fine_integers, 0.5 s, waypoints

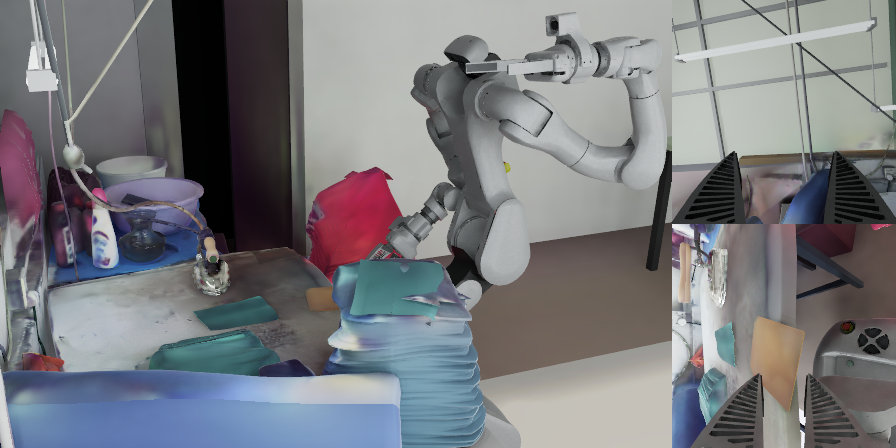R 187 -172 54, 74 -1 -67, -67 1 -74, 56. L 203 432 744, 100 9 -1, 9 -99 -11, 119. Camera 986 1676 956, -33 -88 -34, -94 35 0
18730,-17231,5447,-17151,17374,-7751,5561,20280,43152,74448,-21382,286,-21051,11877

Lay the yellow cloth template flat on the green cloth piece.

22522,-17378,1247,-17212,17363,-7634,5601,20303,43047,74404,-21392,250,-21025,11877
